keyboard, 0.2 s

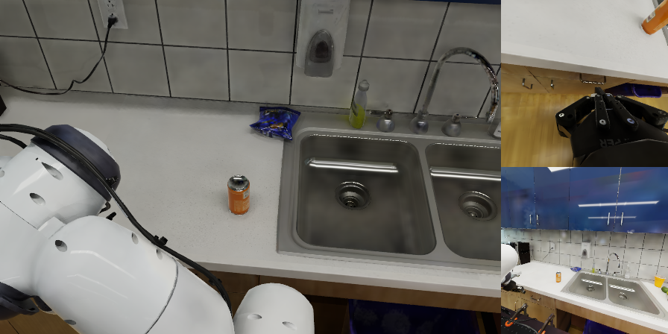R -248 1006 582, 32 79 53, 94 -32 -9, 0. Camera 1177, 0 72 69, 100 0 0

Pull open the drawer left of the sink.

> d1 f10 s1 i1
